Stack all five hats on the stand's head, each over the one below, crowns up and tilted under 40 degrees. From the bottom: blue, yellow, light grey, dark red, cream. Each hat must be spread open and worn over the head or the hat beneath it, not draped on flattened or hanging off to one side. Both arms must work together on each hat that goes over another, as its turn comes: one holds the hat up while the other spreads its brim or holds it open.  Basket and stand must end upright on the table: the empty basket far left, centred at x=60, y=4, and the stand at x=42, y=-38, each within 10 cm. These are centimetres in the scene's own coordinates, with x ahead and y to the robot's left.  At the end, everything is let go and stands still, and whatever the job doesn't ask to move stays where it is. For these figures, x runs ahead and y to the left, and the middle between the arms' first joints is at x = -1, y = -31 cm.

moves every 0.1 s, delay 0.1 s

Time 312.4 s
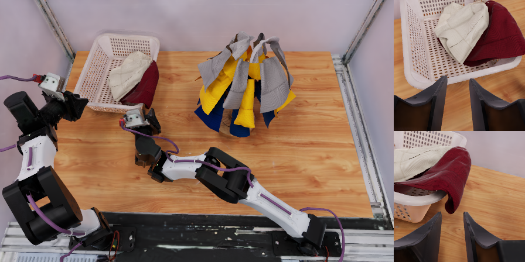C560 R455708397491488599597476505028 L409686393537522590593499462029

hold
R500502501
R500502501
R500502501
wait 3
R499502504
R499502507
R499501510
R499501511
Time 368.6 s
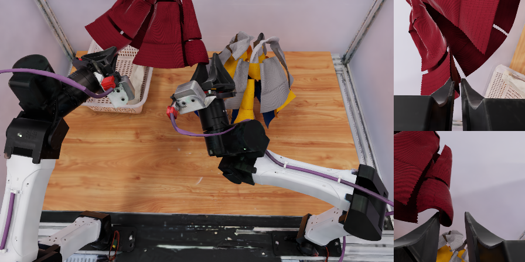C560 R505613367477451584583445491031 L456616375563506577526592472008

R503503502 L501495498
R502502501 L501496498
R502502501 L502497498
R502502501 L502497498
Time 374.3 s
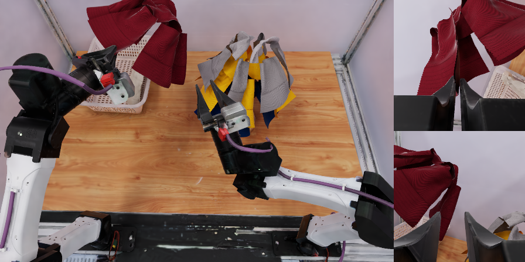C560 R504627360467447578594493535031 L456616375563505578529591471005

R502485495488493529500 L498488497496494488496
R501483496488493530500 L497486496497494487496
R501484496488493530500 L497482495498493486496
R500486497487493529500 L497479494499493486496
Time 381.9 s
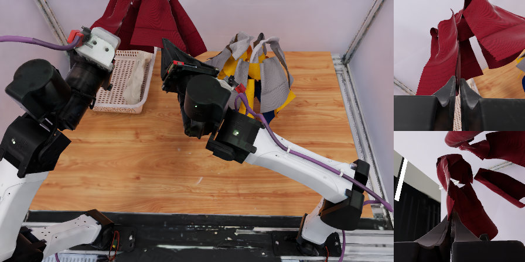C560 R487605371481493598452588497002 L458604368534492594586544473005

R503496499
R503496499
R503496499
R503496499
R503496499
R503496499
R503497499
R502497500
R502497499
R502497499
R502497499
R501497499
R501497499
R501497499
R501497499
R501497499
R501498500
R501498500
R501498500
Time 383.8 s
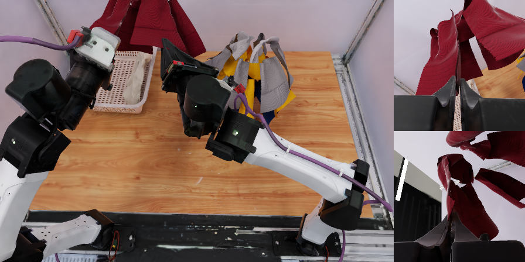C560 R487605371481493598451587497002 L458604368534492594586544473005

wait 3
R515495503504500500498 L514498504503501499496
R530492506507501499498 L528495507506501499496
R531491506507501499499 L530496508506501499496
R540484508510502497499 L536496512509501499496
R541484509511501496499 L535494513511499499496
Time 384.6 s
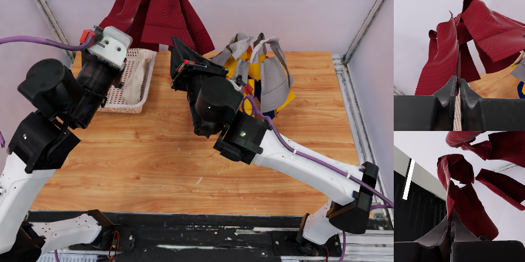C560 R495603372483487598448585502002 L467602369537486592586544472005

R531491509509501495499 L528498511508499500496
R536489509510501495498 L533499513509498501496
R538488508510501495498 L534498514510498501496
R532492507509501495499 L529500510508498501496
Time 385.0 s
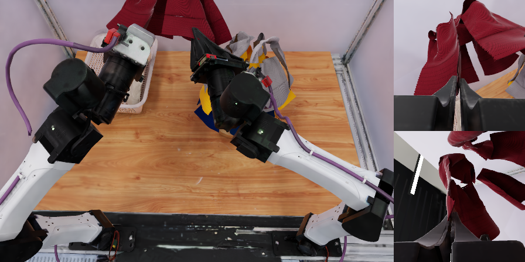C560 R503601375483480597448585508002 L476600372537479590586544475005

R536492507509502495499 L533503512508499501496
R536496507509502494498 L533505513508498501500
R531499507507502494498 L527507511506497501500
R535500507507502494498 L532512513506497502500
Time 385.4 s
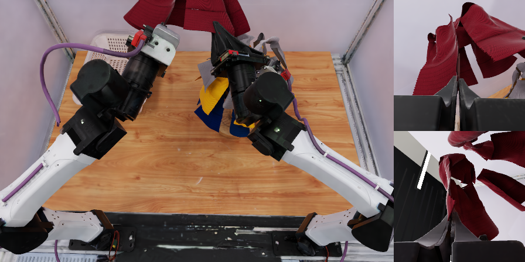C560 R514600378484473595449584515002 L487599375539471587586545476002

R537502507507502494498 L533512512507497502499
R532504507507502494498 L528512511506497502499
R535505507507502495498 L533515513506497502499
R536506507507502496498 L533515513506497502499
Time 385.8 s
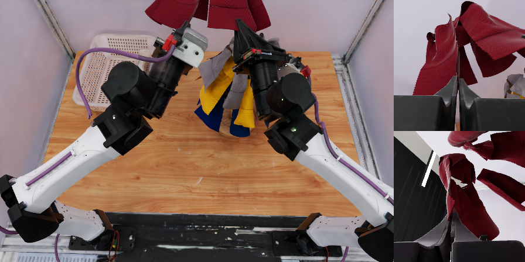C560 R526601380485467593450584522002 L498600378541465585586546477002

R531507507505501496498 L527514511505496502499
R533506507505501496498 L530516512505496502499
R530505506505501496498 L527512511505496502499
R530506506506501496498 L526511510505496502499
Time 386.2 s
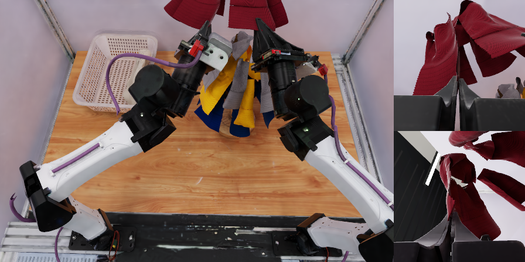C560 R537603383486462591452583527002 L510604381541460582586546479002

R522503504504501497498 L518508508504496503499
R518501503504501497498 L513505506504496503499
R515500502504501498498 L510503505503496503499
R517501502504501498498 L513504505503496503499
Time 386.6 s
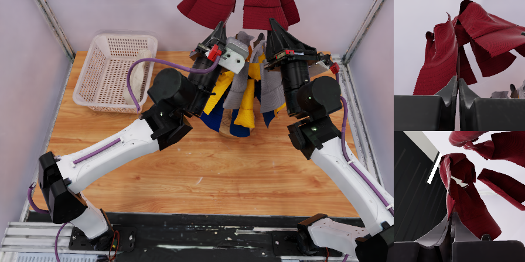C560 R543604385485459590452583530002 L516605383541456580587546481002

R517502502503502498498 L513507506502497503499
R514502502502502498498 L511507506502497503499
R512502501502502498498 L508506505501497503499
R512501501502502498498 L508505504501497503499
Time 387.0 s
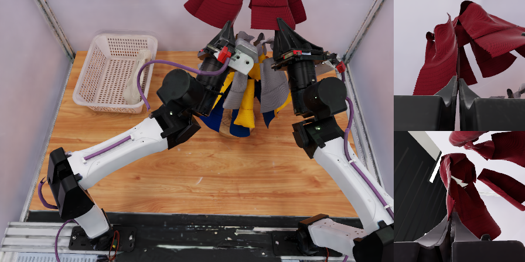C560 R547605386486457589452582531002 L520606384541455579587546482002

R513501501502502498498 L509506504501497503499
R512501501502502498498 L508506505501497503499
R509501501502502498498 L505506504501497503499
R507501500501502498498 L502505503501497503499
